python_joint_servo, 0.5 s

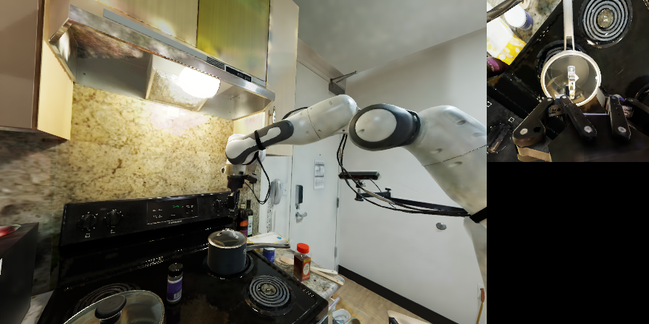R joints -3 32 -9 -78 5 111 -30, 705 -124 297, 0 -1 -100, -32 95 -1, 52. Camera 339 505 520, 46 -89 1, -89 -46 5
arm.servo_j([-0.053, 0.560, -0.161, -1.365, 0.087, 1.929, -0.526])
arm.gripper.move(0.052)

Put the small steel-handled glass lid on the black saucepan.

arm.servo_j([-0.054, 0.571, -0.161, -1.354, 0.087, 1.933, -0.526])
arm.gripper.move(0.053)
